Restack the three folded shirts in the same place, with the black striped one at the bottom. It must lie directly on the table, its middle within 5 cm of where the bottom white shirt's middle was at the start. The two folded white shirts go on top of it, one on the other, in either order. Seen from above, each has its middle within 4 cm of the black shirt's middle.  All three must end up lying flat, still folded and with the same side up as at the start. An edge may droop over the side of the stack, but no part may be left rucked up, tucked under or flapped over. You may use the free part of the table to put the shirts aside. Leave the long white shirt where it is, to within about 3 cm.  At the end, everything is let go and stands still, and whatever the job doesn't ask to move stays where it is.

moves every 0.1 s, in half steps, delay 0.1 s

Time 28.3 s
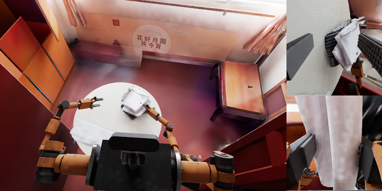C559 R500831428432521570515598485041e562777301 L415816426570556544547417530066e351765313

R500506500494502498490
R498502502492502494490
R496502504489500489506
R496502504487500489500
R496502504487500489515
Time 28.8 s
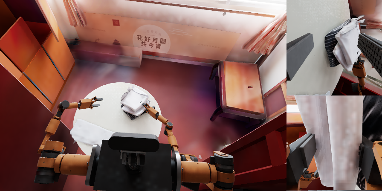C559 R499830429434529569520596479042e562777300 L415816426570556544547417530066e351765313

R496502504487500489514
R496500504491500487526
R496496506493500488519
R508500494498498494512e522508497
R519502483e527512484
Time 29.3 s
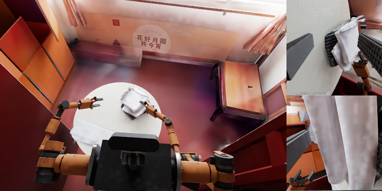C559 R498831429437542565528591469070e564778300 L415816426570556544547417530066e351765313

R530508472
R534512466
R541508455
R549500449
R553486445
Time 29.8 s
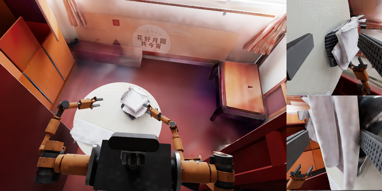C559 R507831420437542565528591469071e571782291 L415816426570556544547417530066e351765313

R555470441
R541478455
R527490474
R511496489
R504502496
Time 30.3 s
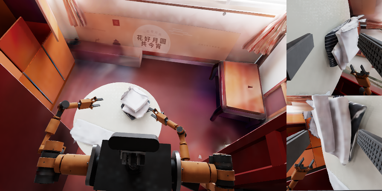C559 R517825410437542565529591469071e578784279 L415816426570556544547417530066e351765313

hold
hold
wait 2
R492492506496502494491
R483484513491502490491
R460466532485502483464
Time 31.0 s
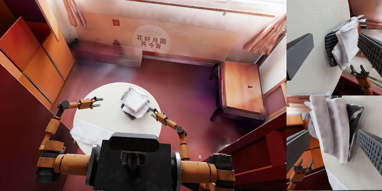C559 R517825410439546565531589466066e576784281 L415816426570556544547417530066e351765313

R441454546474504475471
R423462561476504475467
R412484569479504477486
R406496572481504479484
R406502574483504481491e446418629
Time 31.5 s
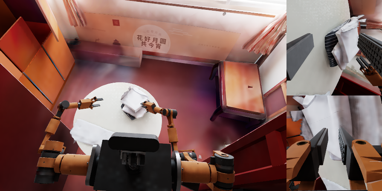C559 R499820424454570554544571445015e559774305 L415816426570556544547417530066e351765313

R429514554487502487492e472432604
R454518539493500490500
R479530517496502494500
R492526506
R500516500e512502507
